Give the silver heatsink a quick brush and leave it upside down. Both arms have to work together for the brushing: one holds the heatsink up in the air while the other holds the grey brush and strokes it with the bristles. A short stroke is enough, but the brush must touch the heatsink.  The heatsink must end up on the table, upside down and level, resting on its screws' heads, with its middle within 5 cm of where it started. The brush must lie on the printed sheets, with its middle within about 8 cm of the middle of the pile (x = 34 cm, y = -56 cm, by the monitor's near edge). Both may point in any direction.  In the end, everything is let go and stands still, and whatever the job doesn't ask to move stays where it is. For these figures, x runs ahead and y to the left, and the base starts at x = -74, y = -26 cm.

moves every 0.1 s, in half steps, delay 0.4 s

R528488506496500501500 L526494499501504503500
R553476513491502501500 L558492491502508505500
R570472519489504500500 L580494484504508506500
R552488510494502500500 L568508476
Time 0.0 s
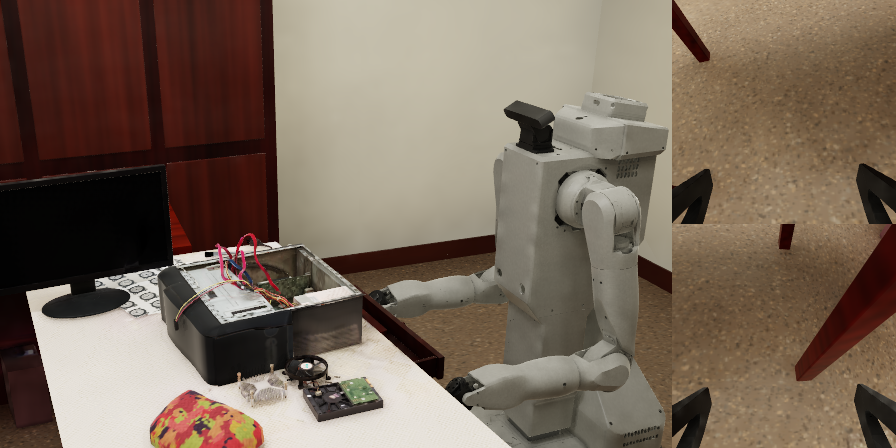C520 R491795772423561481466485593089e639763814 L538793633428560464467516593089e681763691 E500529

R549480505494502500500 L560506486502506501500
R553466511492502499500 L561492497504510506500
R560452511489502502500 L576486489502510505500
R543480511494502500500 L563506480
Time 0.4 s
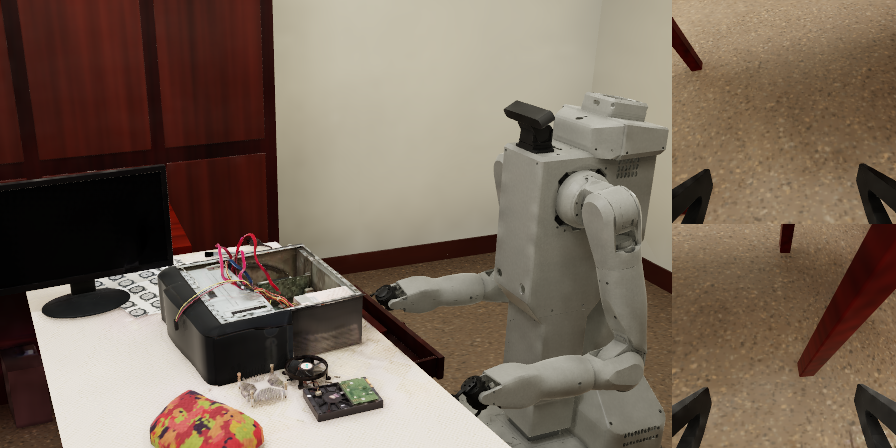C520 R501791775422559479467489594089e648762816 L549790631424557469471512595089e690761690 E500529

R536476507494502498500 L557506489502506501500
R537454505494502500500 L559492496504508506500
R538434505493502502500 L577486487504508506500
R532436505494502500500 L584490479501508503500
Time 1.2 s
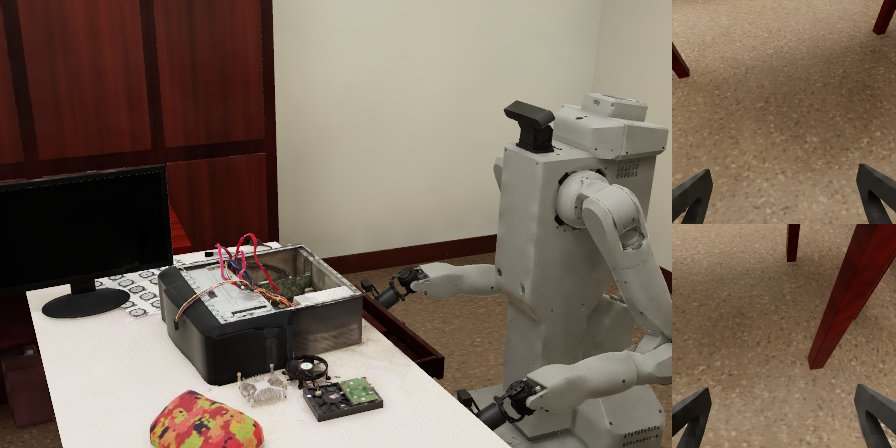C520 R517774777421557475468497595089e663760818 L571783630415550484483503599089e714755687 E500529

R498398495e437496592 L554414473500506506500
R491392495 L537408475501504504500
R494388498e359458713 L516402478
R498370495e335444710 L506398477499500502500
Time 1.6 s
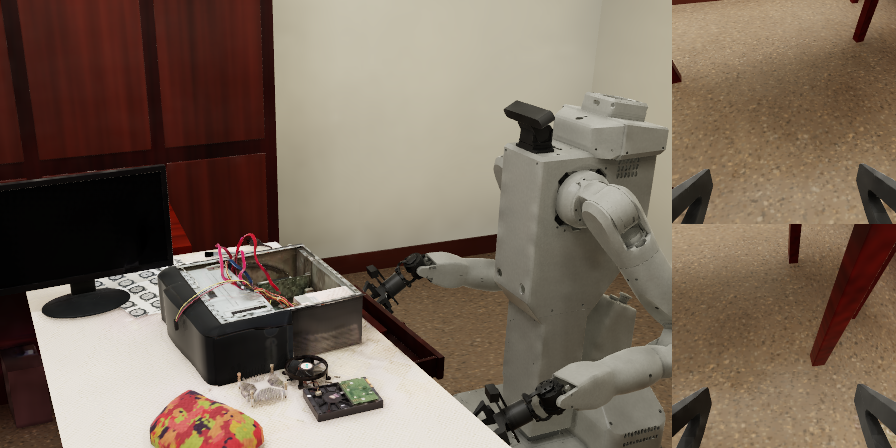C520 R521761777422557474469500595089e663759820 L584772628411545491490500599089e726749685 E500529

R501346492e308426713 L503396474497500503500
R502330490504496499500e290416698 L502392471
R505358493507496498500e313414677 L500436483
R507348492508496496500e311416646 L500436483499500504500
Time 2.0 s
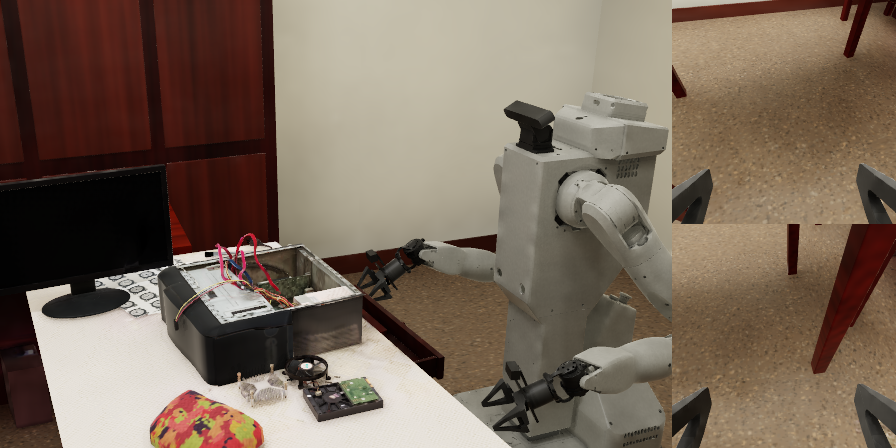C520 R519749777420555475471502596089e653758833 L589753624410542493491498600089e731746681 E500529

R510338491508496496500e330410604 L503420480
R509324486509496499500e355400577 L505394468499498504500e499446455
R509358488508494501500e405404546 L499424480e512426468
R505374487508496503500e440412525 L500422483
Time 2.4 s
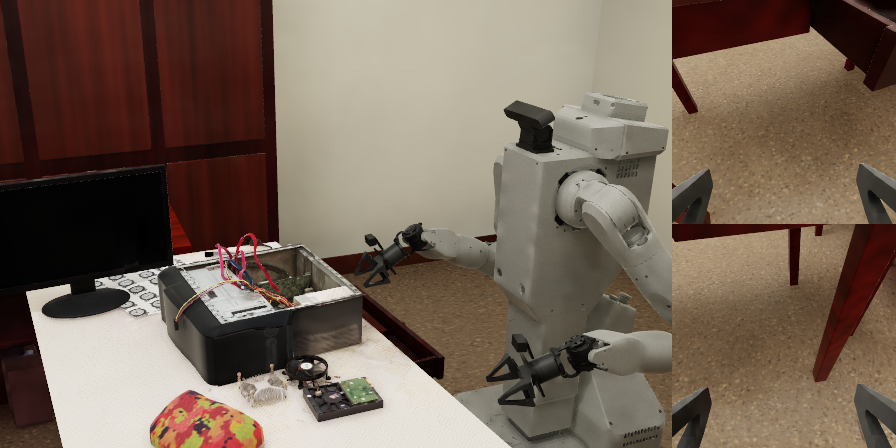C520 R518735775420554474471503596089e636752849 L589736621409540494492499600089e729744675 E500529

R504390482500492506500 L507410481
R506430483501498498500 L504430482
R506426483499496502500 L500416481497498503500
R504442489503502497500 L502448490e515422488
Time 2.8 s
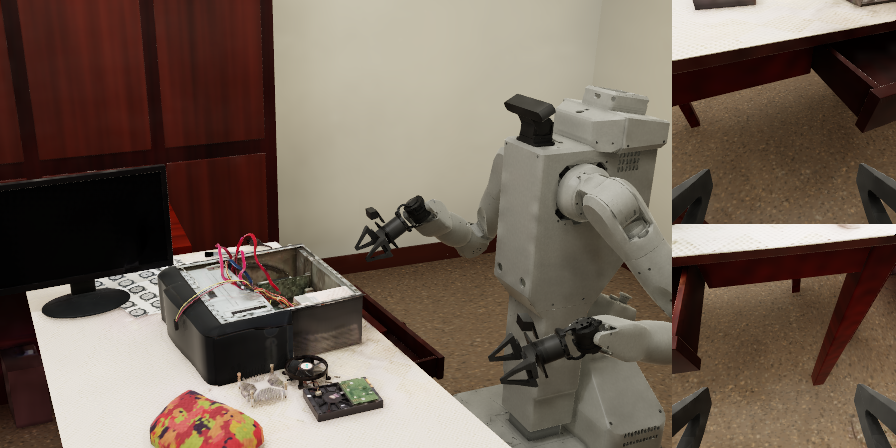C520 R518711774420554474469500595089e620739859 L589720618407537493492499600089e729736670 E500529

R507428481501496503500 L506428483e515416476
R506444483503500497500 L507450486
R505426481499496502500 L504428484
R505440485503500499500 L502446488
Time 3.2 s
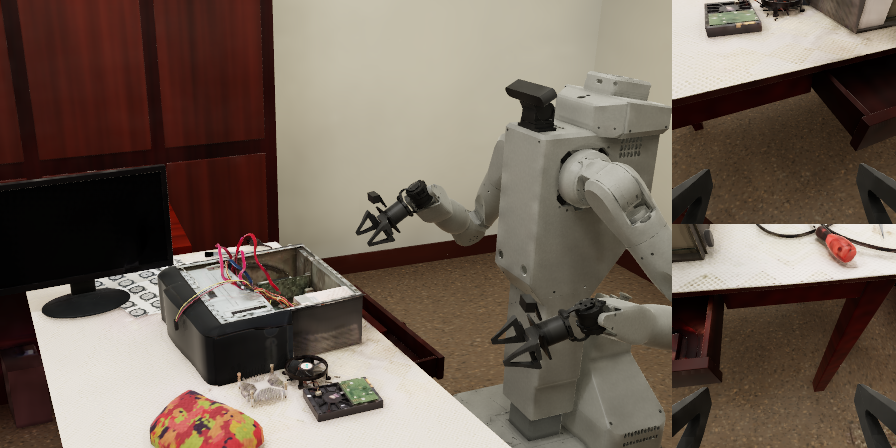C520 R519700771421554471466501594089e617729859 L589706616407535492492499600089e729725668 E500529

R507428475499494502500 L503426486
R507444479503498499500 L505444487e516420486
R508428471499494502500 L503424486497500501500e513416475
R507442481501500498500 L506446489
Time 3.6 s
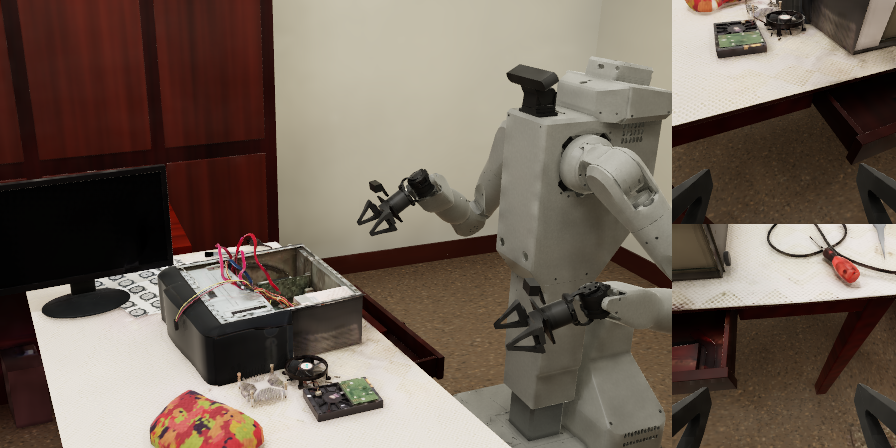C520 R520690767421554469464500593089e617719858 L590696615407536493492499600089e731713665 E500529

R509428469499494502500 L505428487
R509444476503498499500 L504448489
R512428466503494499500 L504426489
R514410456499490504500 L504400489e505416468
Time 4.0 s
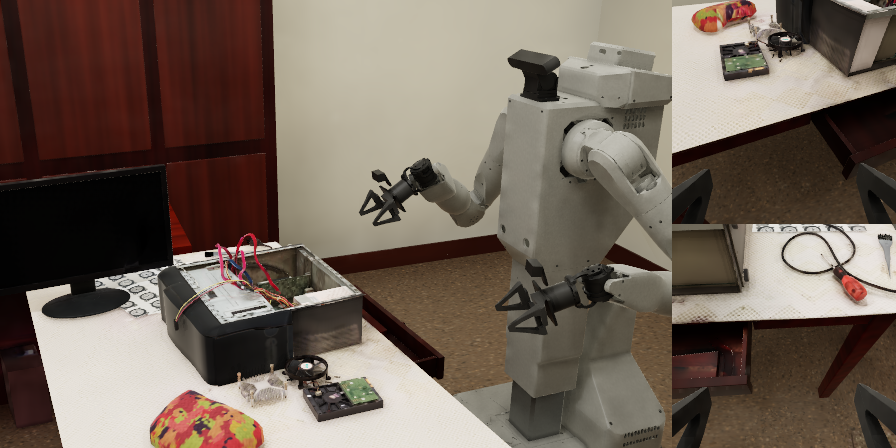C520 R522681762422553467461501592089e615710856 L590684614406535493493500600089e732702663 E500529

R510428465502496501500 L502424488e514412473
R513424464499492502500 L501416492
R511446476503498499500 L506454496
R513432464503496499500 L504430489
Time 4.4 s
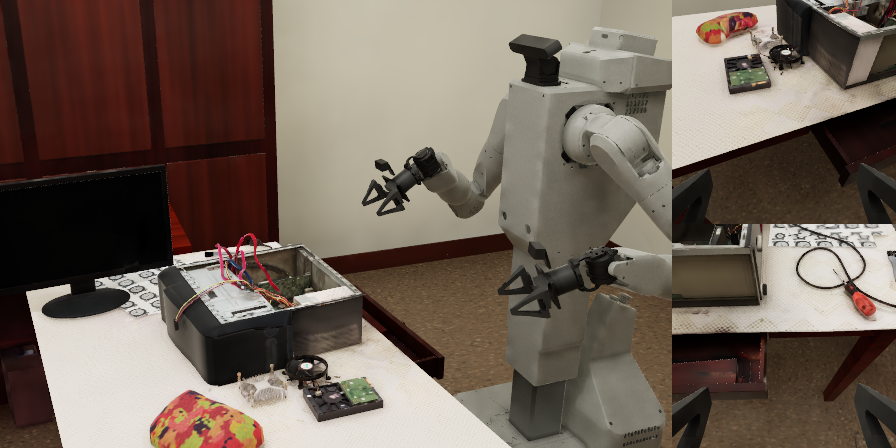C520 R525671755424553463456501590089e614701853 L590673613407536493492498600089e732690662 E500529

R517412453497488503500 L505402487e505414470
R513430464501494498500 L504426489e513412475
R500456489 L500460494
R503482499 L503496499
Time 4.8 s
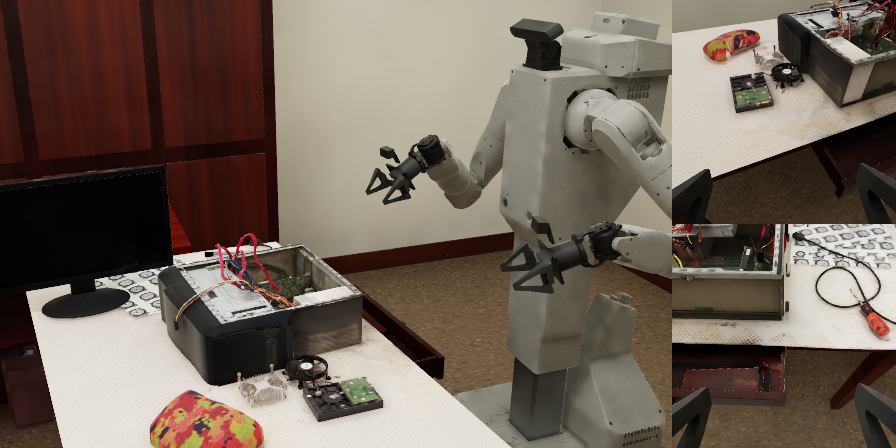C520 R527661749425552460453500588089e610691851 L590660613407535493493500600089e734677658 E500529

R503492499e498496499 L508502490e501494498
R503494499e491508501 L505496487e496508492
Re491512501 L504500489e497512490
Re491514501 L502500494e497514490
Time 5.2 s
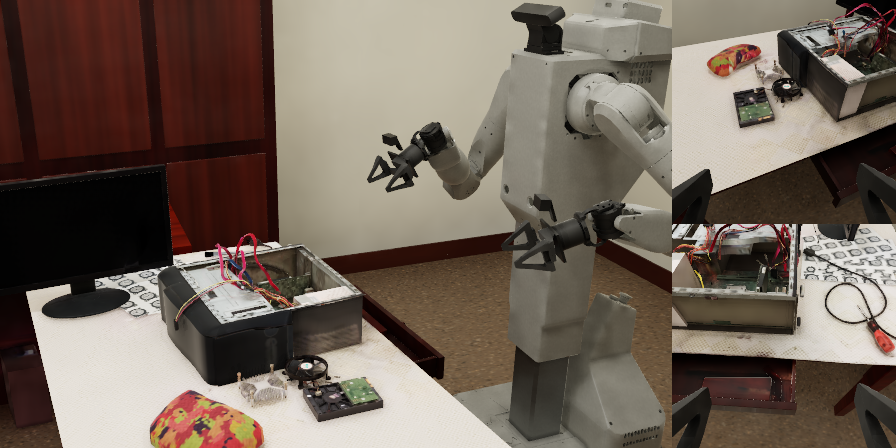C520 R528652745426552458451501587089e609684848 L590651613407535494493499600089e735667656 E500529

Re490514503 Le497516490
Re490514503 Le495516490
Re490514505 Le495516490
B505501500
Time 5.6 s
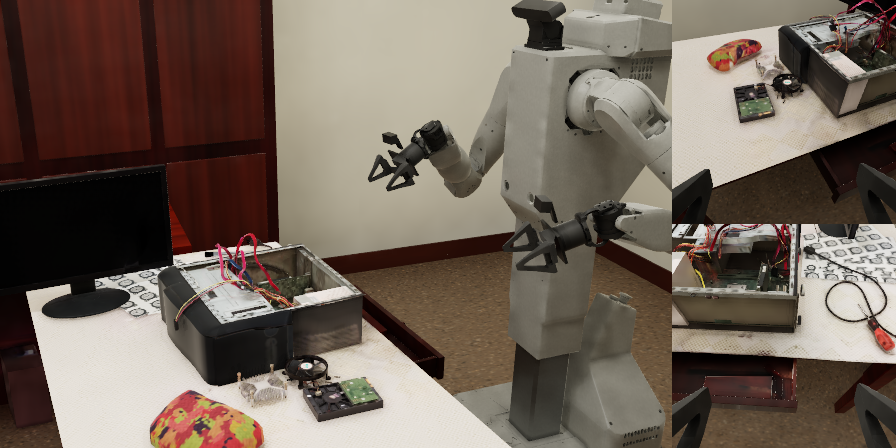C520 R528652744426553457450501587089e609682848 L590651612407536493492499600089e735665657 E500529

B510502500
B514504500
B518505500
B519506500
B519506500
B519506500
B519506500
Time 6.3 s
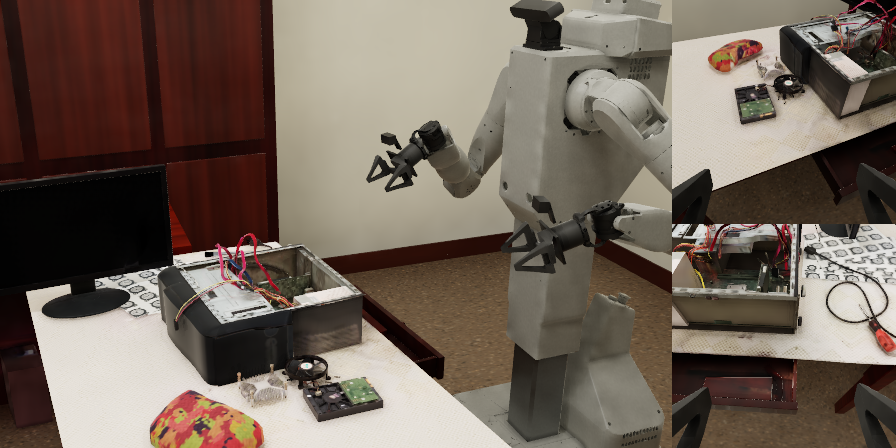C520 R526652743426553457450501587089e608682847 L588651611407536493492500600089e733665655 E500529

B519506500
B519507500
B519507500
B519507500
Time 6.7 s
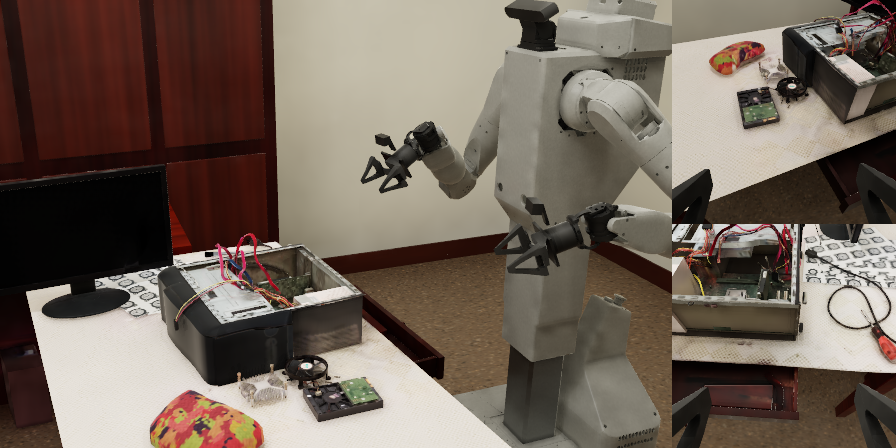C520 R522652740426553457450501587089e604682844 L584651608407536493492500600089e729665653 E500529

B519506500
B519506500
B519506500
B519506500
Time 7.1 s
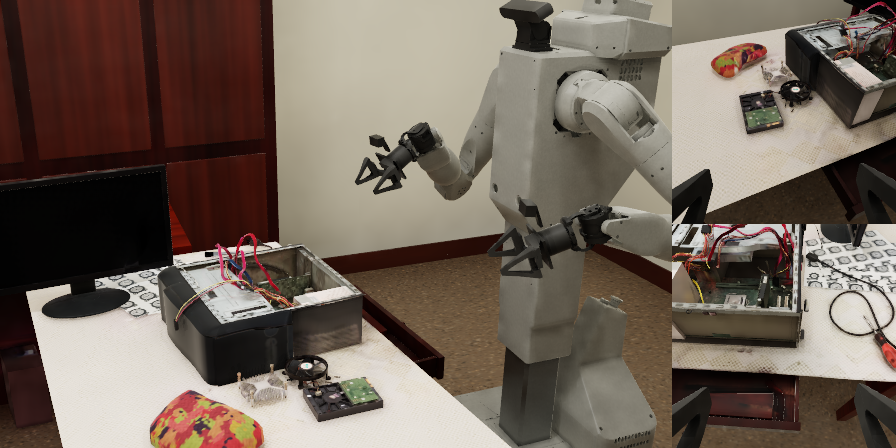C520 R518652737426553457450501587089e600682841 L580651605407536493492500600089e725665650 E500529

B519506500
B519506500
B519506500
B519506500
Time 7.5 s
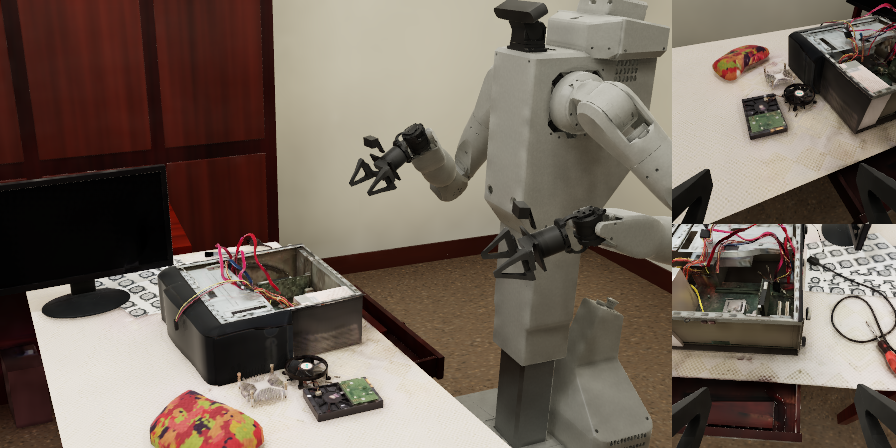C520 R514652734426553457450501587089e595682838 L576651602407536493492500600089e721665647 E500529

B519507500
B519507500
B519507500
B519506500
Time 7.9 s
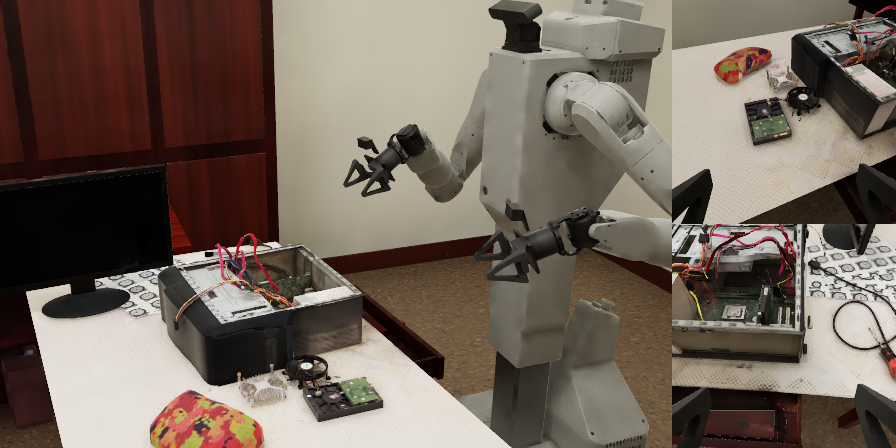C520 R510652731426553457450501587089e591682835 L572651599407536493492500600089e717665644 E500529

B519506500
B519506500
B519506500
B519506500
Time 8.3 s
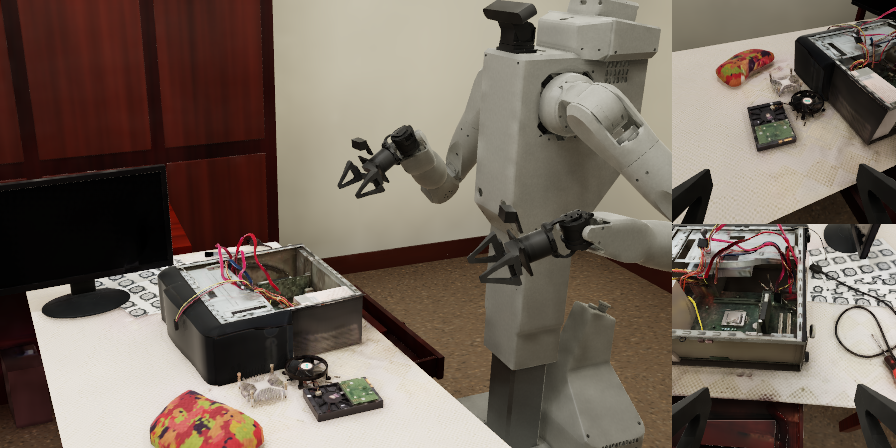C520 R506652728426553457450501587089e587682832 L568651596407536493492500600089e713665641 E500529

B519506500
B519506500
B519507500
B519507500
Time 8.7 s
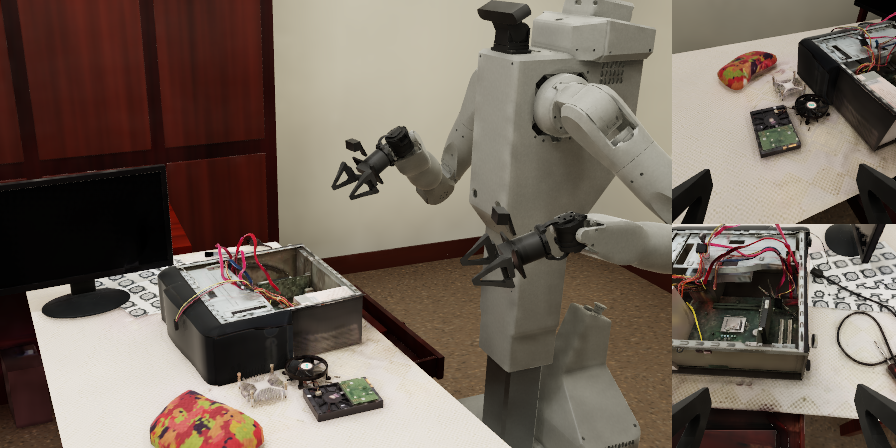C520 R502652726426553457450501587089e583682829 L564651593407536493492500600089e709665638 E500529

B519507500
B519506500
B519506500
B519506500
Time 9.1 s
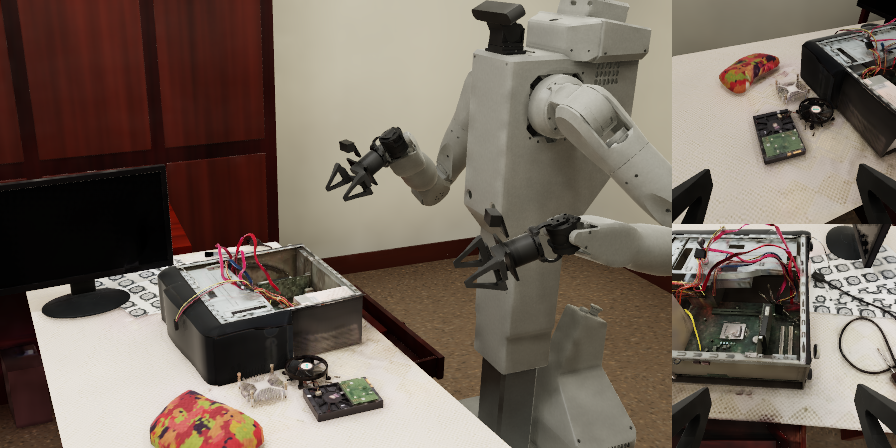C520 R498652723426553457450501587089e579682826 L560651590407536493492500600089e705665635 E500529

B519506500
B519506500
B519506500
B519506500
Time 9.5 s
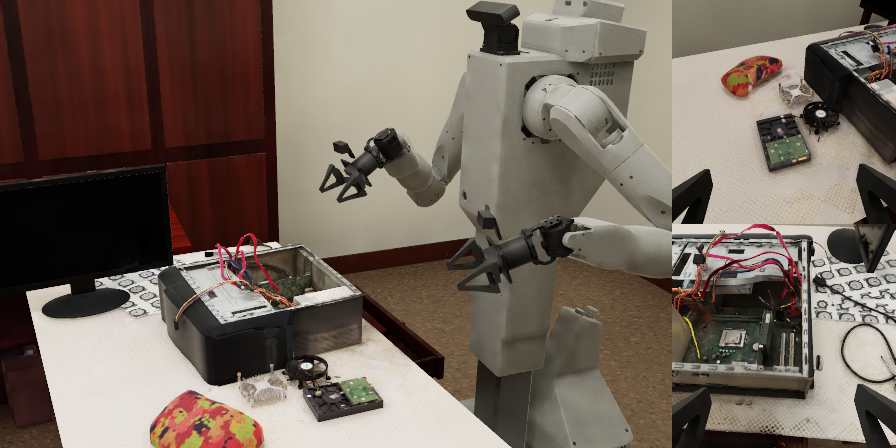C520 R494652720426553457450501587089e575682823 L555651587407536493492500600089e701665632 E500529

B519506500
B519506500
B519507500
B519507500
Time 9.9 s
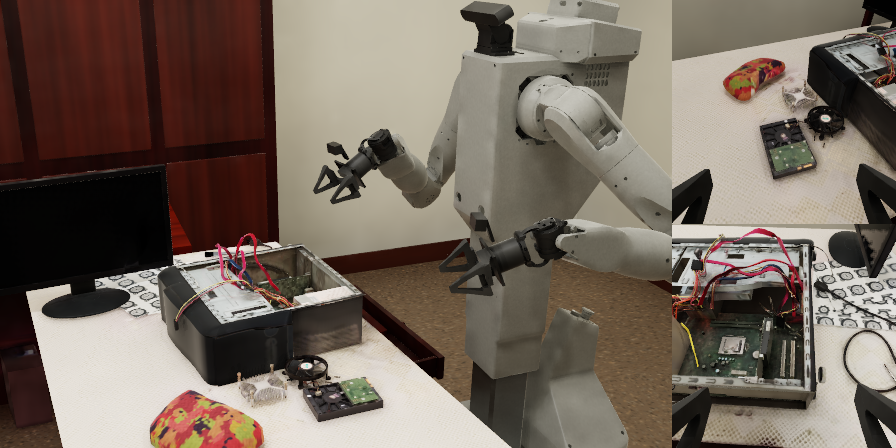C520 R490652717426553457450501587089e571682821 L551651584407536493492500600089e697665629 E500529

B519507500
B519506500
B519506500
B519506500
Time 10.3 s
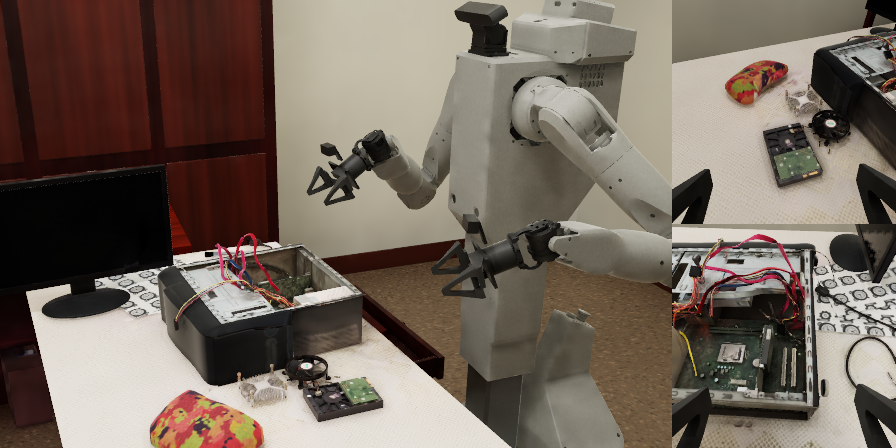C520 R485652714426553457450501587089e567682818 L547651582407536493492500600089e692665626 E500529

B519506500
B519506500
B519506500
B519506500
